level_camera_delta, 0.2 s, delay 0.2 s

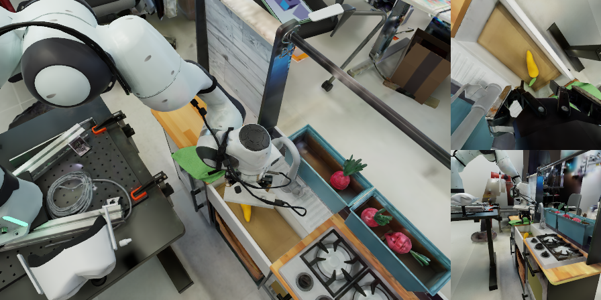R 62 933 399, 1 100 7, -99 0 15, 66. Camera 970, -1 87 50, 100 1 0

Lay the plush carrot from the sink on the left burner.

R499564500500499500501
